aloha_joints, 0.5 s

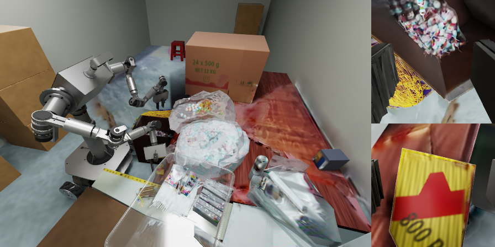R joints 23 79 10 -49 33 101 137, 494 -222 27, 32 -54 -77, -93 -33 -15, 72. L joints -7 108 -119 -108 62 141 64, 277 387 91, -15 1 -99, -51 -86 7, 50. Camera 814 -802 968, -18 74 -65, 97 24 1
[-0.116, 1.886, -2.084, -1.890, 1.085, 2.462, 1.123, 0.69, 0.403, 1.378, 0.175, -0.852, 0.578, 1.769, 2.393, 1.00]

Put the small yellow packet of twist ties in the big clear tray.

[-0.116, 1.886, -2.084, -1.890, 1.085, 2.462, 1.123, 0.69, 0.396, 1.386, 0.175, -0.833, 0.572, 1.756, 2.391, 0.99]
